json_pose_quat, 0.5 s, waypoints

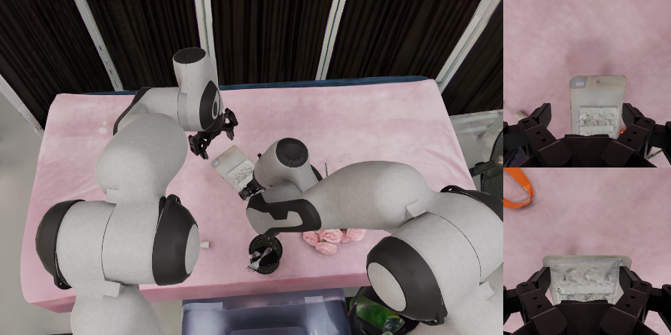R 489 52 114, 23 22 -95, -66 75 2, 79. L 573 160 188, -10 -10 -99, 68 -74 1, 85. Camera -13 54 1158, 47 1 -88, 0 -100 -1
{"right": {"position": [0.489, 0.052, 0.114], "rotation": [0.147, -0.348, 0.923, 0.065], "gripper": 0.079}, "left": {"position": [0.573, 0.160, 0.188], "rotation": [0.031, 0.929, 0.362, -0.065], "gripper": 0.085}}

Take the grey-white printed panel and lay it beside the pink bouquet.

{"right": {"position": [0.515, -0.034, 0.133], "rotation": [0.145, -0.390, 0.907, 0.062], "gripper": 0.039}, "left": {"position": [0.574, 0.195, 0.216], "rotation": [0.014, 0.934, 0.354, -0.043]}}
